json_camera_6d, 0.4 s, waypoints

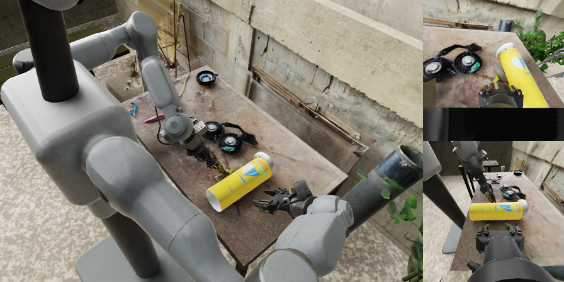R 166 192 959, -42 4 90, 80 -44 40, 59. L 47 116 1093, 57 54 61, 35 51 -78, 35. Camera 926, 0 -66 -75
{"right": {"position": [0.166, 0.192, 0.959], "rotation": [-0.418, -0.895, -0.155, 0.803, -0.444, 0.397], "gripper": 0.059}, "left": {"position": [0.047, 0.116, 1.093], "rotation": [0.740, -0.664, -0.103, 0.352, 0.513, -0.783], "gripper": 0.035}}

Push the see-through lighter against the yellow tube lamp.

{"right": {"position": [0.166, 0.192, 0.959], "rotation": [-0.417, -0.896, -0.154, 0.804, -0.443, 0.396], "gripper": 0.060}, "left": {"position": [0.041, 0.107, 1.100], "rotation": [0.789, -0.522, -0.323, 0.060, 0.588, -0.806], "gripper": 0.036}}
